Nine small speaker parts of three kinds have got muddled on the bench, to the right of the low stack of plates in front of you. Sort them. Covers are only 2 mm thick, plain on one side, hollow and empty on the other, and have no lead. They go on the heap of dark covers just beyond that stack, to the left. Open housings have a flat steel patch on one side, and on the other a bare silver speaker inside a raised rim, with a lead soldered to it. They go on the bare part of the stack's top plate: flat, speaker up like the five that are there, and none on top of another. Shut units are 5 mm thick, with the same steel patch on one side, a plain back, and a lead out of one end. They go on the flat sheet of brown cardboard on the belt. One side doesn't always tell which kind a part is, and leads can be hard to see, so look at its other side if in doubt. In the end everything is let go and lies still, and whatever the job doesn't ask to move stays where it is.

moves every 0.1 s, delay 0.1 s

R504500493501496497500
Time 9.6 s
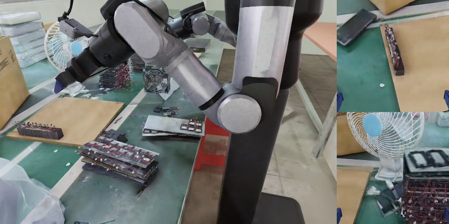C530 R462560500404528509510501600104e593551491 L434561393424558531539501592103e535557356

R509501487502491493500
R512499481504488491493
R513498479504486491493
R513498477504485490491
R513499479504486490494
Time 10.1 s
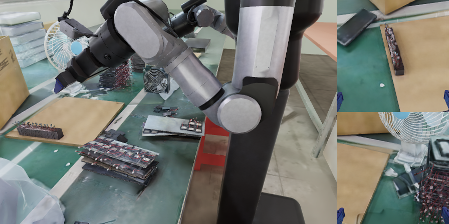C530 R468561490411544491489497599096e592545504 L434561393424558531539501592103e535557356

R513498479504486490492
R514499480505486490494
R513497480505486491492
R513498479504485490495
R514499478504485490493
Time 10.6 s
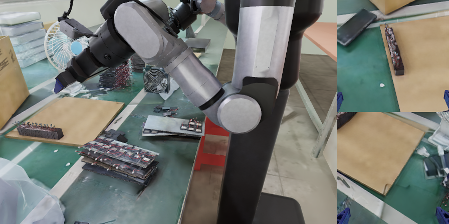C530 R476561479425561473463495593085e585537518 L434561393424558531539501592103e535557356

R514500479504486490495
R508500487503492494500
R506499490503493495494
R509501487502491493494
R508500487502491494500
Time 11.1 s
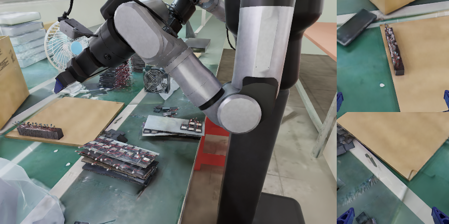C530 R481561471440571464446497584076e575532525 L434561393424558531539501592103e535557356

R504501494502495497500
R504501495502496497495
R505501494501495496495
R504500494501495497500
R504501495502496497500
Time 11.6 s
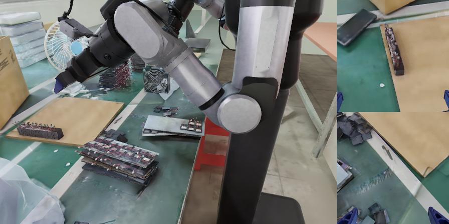C530 R484561467448575460438499579072e568530527 L434561393424558531539501592103e535557356

R505501494502496496500
R504501494501496496500
R503501496501497498500
R502501499
hold
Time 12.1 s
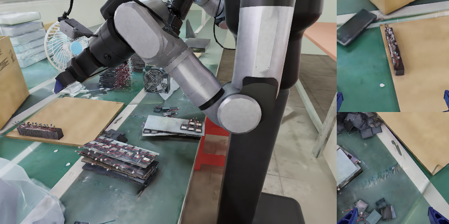C530 R485562465453578459434500576072e564529527 L434561393424558531539501592103e535557356

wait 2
R507513499503500496494
R512526497506500493494
R515532495506500492490
R516534495506500491492
R513529496506500492495
